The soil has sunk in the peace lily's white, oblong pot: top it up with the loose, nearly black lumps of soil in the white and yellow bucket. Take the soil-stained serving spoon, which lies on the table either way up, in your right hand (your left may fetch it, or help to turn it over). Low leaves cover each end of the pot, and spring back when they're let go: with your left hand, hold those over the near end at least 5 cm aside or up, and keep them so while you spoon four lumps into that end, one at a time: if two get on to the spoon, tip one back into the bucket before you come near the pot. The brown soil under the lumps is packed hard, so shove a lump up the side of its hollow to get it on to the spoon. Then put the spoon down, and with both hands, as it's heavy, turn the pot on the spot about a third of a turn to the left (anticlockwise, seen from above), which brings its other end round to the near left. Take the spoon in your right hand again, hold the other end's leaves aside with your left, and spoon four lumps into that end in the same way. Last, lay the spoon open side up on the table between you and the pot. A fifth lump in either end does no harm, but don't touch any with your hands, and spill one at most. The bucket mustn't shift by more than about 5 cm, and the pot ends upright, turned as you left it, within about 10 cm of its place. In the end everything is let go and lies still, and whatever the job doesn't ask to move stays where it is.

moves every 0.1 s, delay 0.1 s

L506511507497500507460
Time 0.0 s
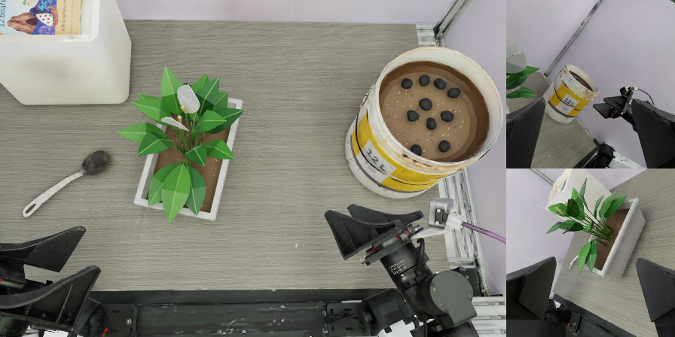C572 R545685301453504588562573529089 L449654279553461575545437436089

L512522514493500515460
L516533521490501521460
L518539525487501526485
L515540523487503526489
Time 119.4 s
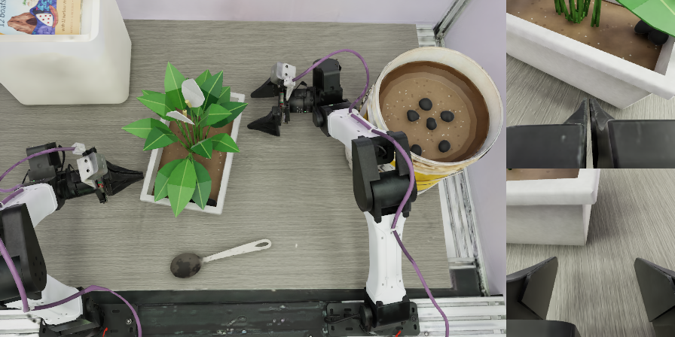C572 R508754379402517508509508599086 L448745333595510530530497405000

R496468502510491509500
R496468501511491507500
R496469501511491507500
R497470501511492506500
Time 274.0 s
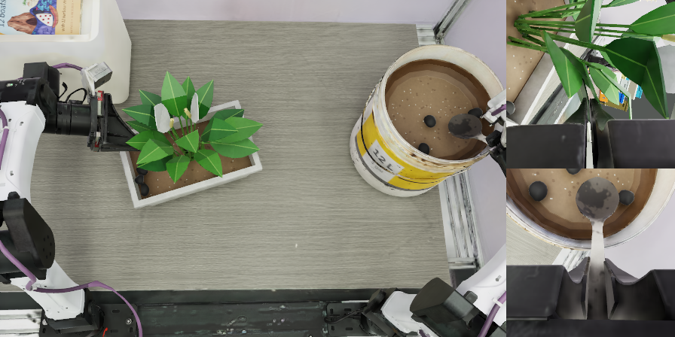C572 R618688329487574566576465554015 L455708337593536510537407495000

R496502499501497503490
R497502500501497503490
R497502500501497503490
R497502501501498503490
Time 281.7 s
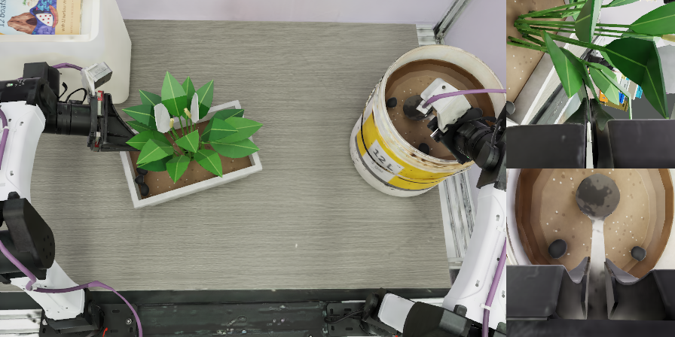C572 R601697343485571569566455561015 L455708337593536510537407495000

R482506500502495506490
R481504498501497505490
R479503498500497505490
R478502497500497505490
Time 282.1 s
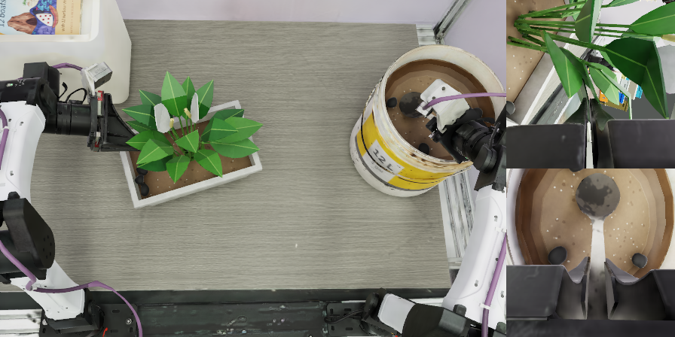C572 R598698344481568571566455561015 L455708337593536510537407495000

R480501497500498504490
R483501497500498503490
R484500497500499503490
R485499496500499503490
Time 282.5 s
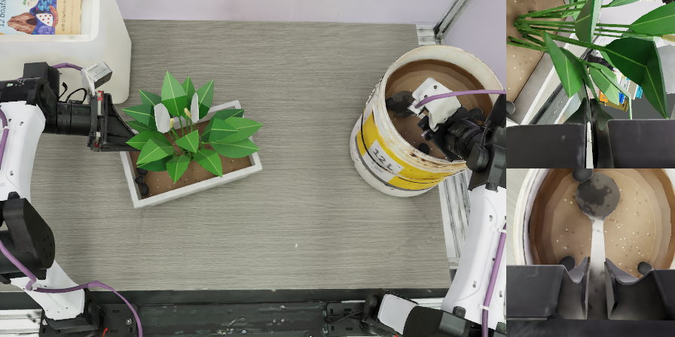C572 R595698345479568570566457562015 L455708337593536510537407495000

R485499496500499504490
R485498496500499506490
R485497496500499508490
R484496497500499509490
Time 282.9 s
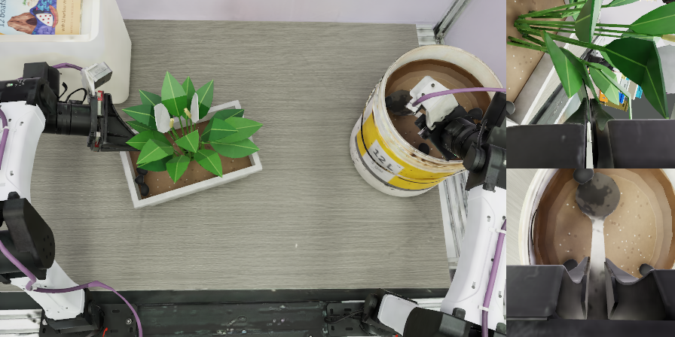C572 R594698345479568570567458561015 L455708337593536510537407495000

R482494497501498510490
R483494497501498515490
R485494497502498519490
R487494496502499522490
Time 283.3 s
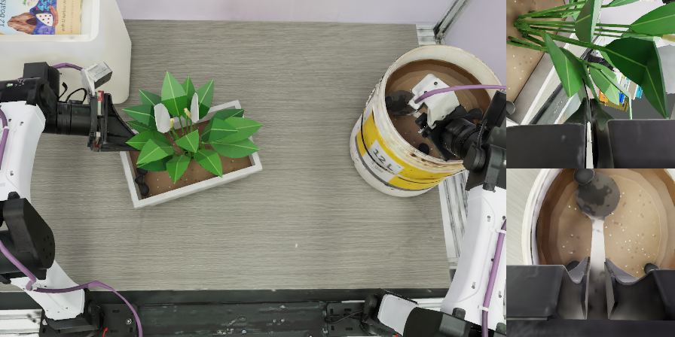C572 R593698345478568570571462559015 L455708337593536510537407495000

R487495497502498524490
R488497497501499524490
R489499497501499525490
R489500497500500526490
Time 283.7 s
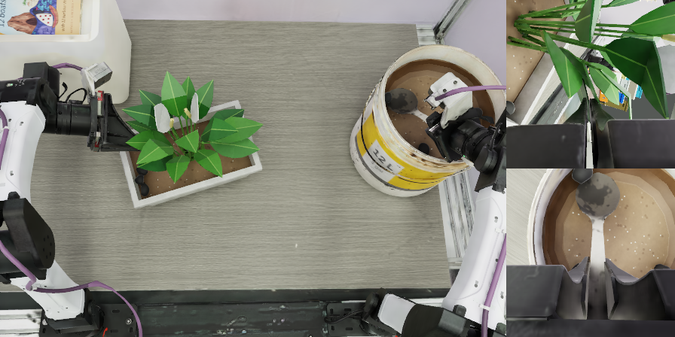C572 R593697344470562572578473556015 L455708337593536510537407495000

R489501496500500528490
R489502497500500529490
R488503497500500530490
R490501497501500528490
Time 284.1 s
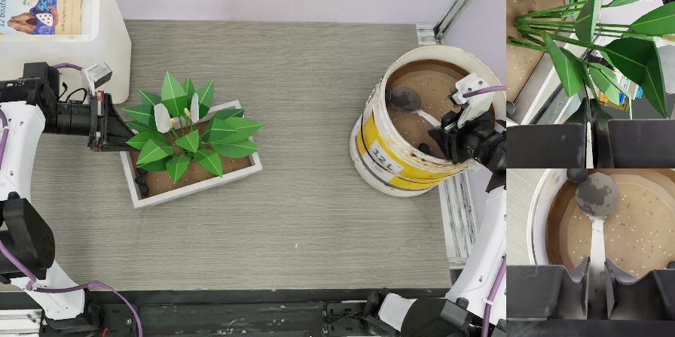C572 R595697343463556574585489551015 L455708337593536510537407495000

R491498497503500526490
R492496495505500519490
R492495494507499514490
R493493492508499509490
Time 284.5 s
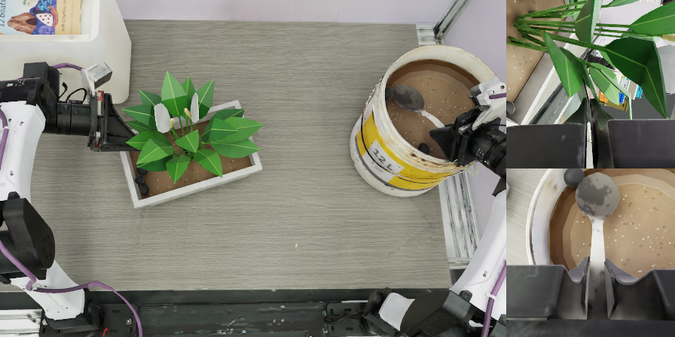C572 R597699343457548577589505546015 L455708337593536510537407495000

R493488491509499505490
R492487492508498504490
R490489494506497504490
R489494495504496505490
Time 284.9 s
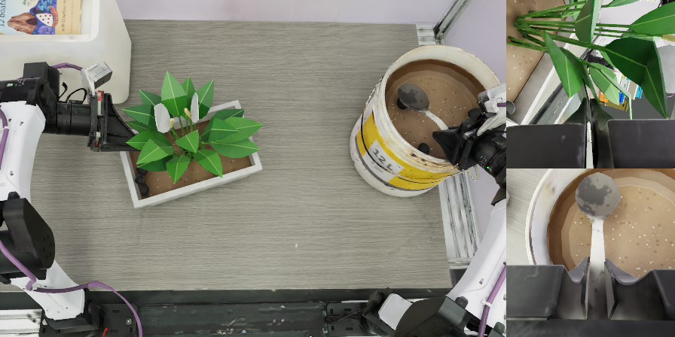C572 R597697342459543580590503544015 L455708337593536510537407495000

R490498495503497505490
R490498494502497505490
R490498494502497505490
R491496495502497504490
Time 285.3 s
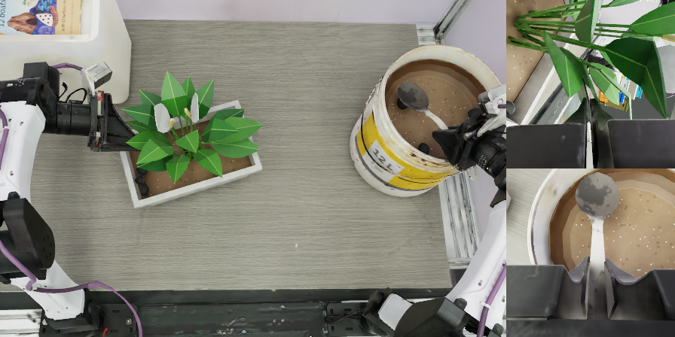C572 R597697342458541581589504545015 L455708337593536510537407495000

R493497496502497503490
R495499498
hold
hold
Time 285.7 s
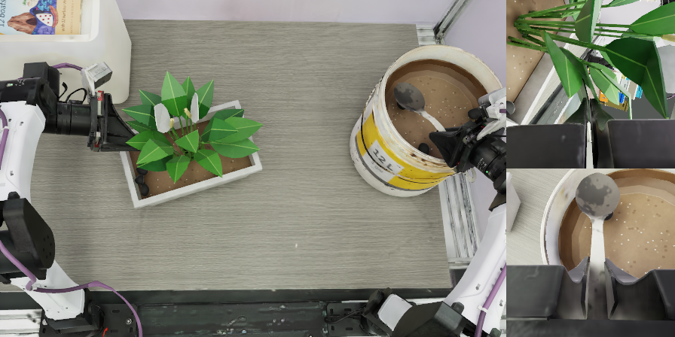C572 R595696341455539580588506547015 L455708337593536510537407495000

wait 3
R507500497498502491490
R512500494496503483490
R515496493495504475490
R517490493494504469490
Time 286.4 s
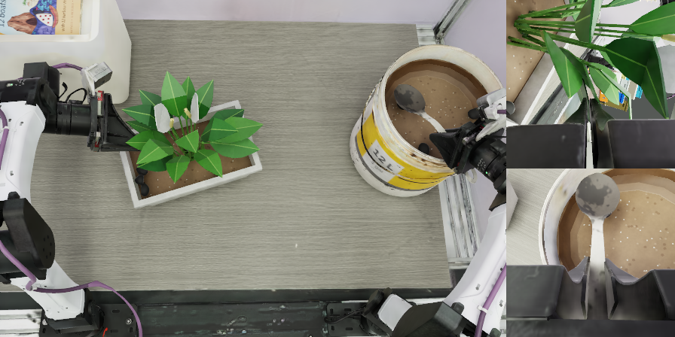C572 R596696340457541580589502546015 L455708337593536510537407495000

R515489493493503467490
R513490492492502467490
R514493491491502468490
R515494491490501469490
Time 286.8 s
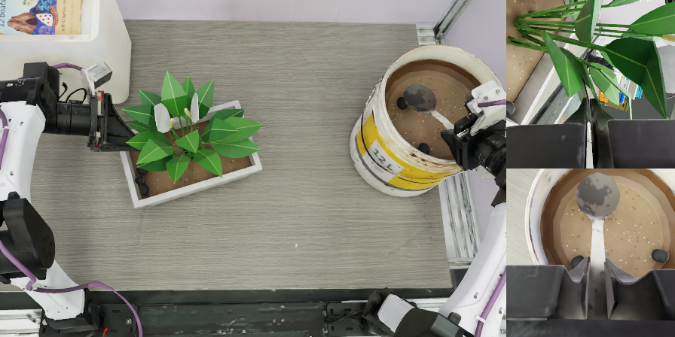C572 R599692340470553579586480546015 L455708337593536510537407495000

R515493493489500469490
R515494494487499470490
R514498497485499471490
R514502498483498472490
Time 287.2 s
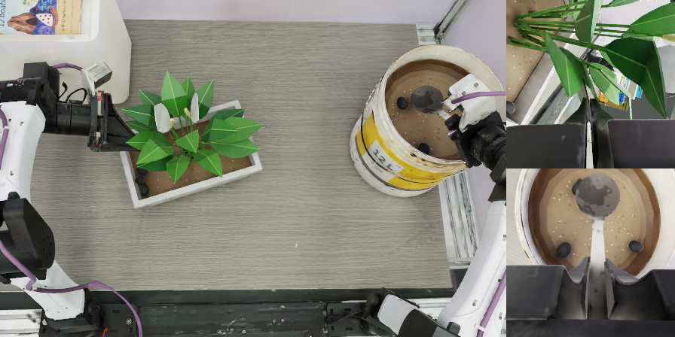C572 R600687339484563576577461550015 L455708337593536510537407495000

R512504498485498476490
R511502499488499480490
R509501500491499484490
R507498502493499486490
